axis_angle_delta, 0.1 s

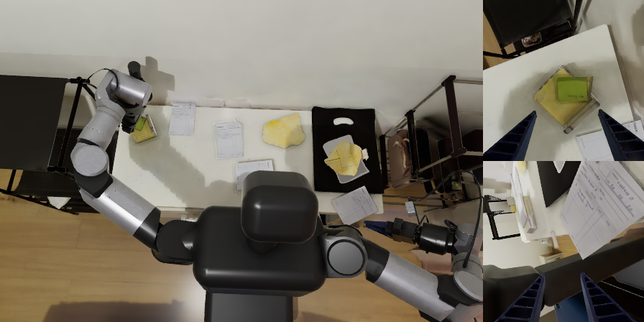R 94 -393 68, 33 82 -47, -18 -44 -88, 44. L 442 442 97, 8 24 -97, 95 -32 0, 79. Camera -40 56 1189, 30 0 -96, 3 -100 1

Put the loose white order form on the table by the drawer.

right position: 0.1 0.0 -0.1; rotation: 0.36 -0.45 -0.82 0.4
left position: 0.0 0.0 0.0; rotation: -0.51 0.32 -0.80 0.1; gripper: 8.0
